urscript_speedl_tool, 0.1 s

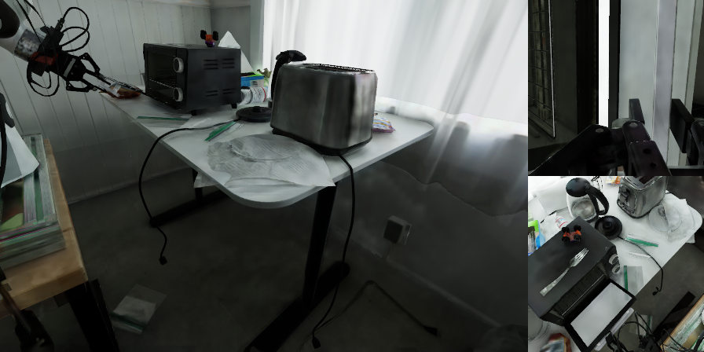R -530 170 899, 68 60 42, -44 79 -42, 26. Camera 250, 2 48 88, 100 -3 0

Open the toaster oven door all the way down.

speedl(in_tool([-0.010, 0.109, 0.041, 0.21, 0.02, 0.06]), a=5)
rq_move(180)
